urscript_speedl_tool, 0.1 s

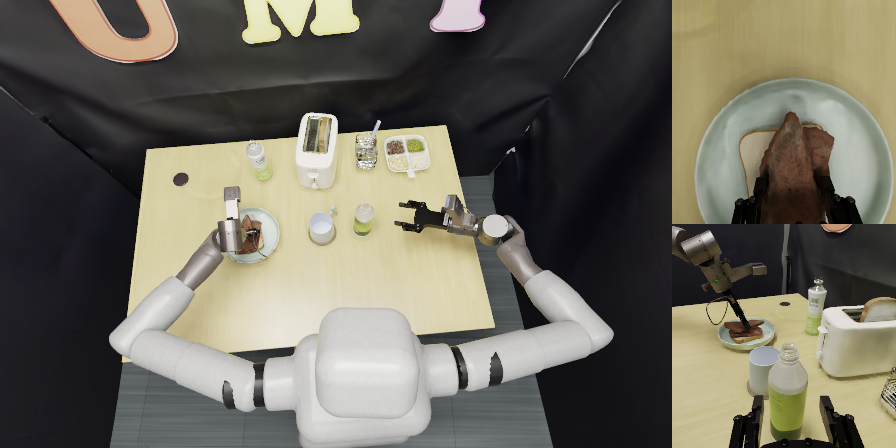R 184 1017 414, -94 20 26, 27 0 96, 53. L -313 1172 411, -4 93 37, 99 0 13, 51. Camera 1234, -1 94 35, 100 1 0

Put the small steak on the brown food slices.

speedl(in_tool([0.000, 0.000, 0.000, 0.00, 0.00, 0.00]), a=5) # right
rq_move(57) # right
speedl(in_tool([0.000, 0.000, 0.000, -0.02, 0.01, -0.01]), a=5) # left
rq_move(18) # left
